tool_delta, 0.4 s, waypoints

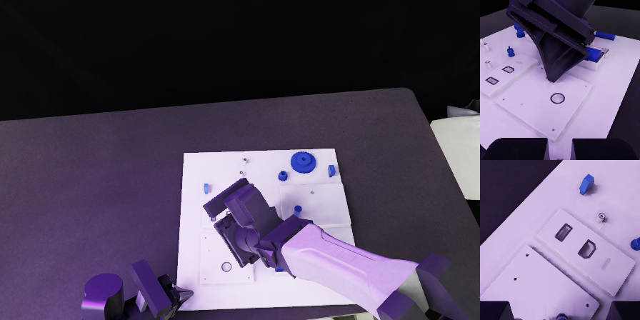R 2 782 313, -38 82 43, 76 1 65, 27. L -107 798 224, 75 38 54, 58 2 -81, 0. Camera 814, 0 82 57, 100 0 0

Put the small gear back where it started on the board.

R505500498500501500499 L491504498500496498500
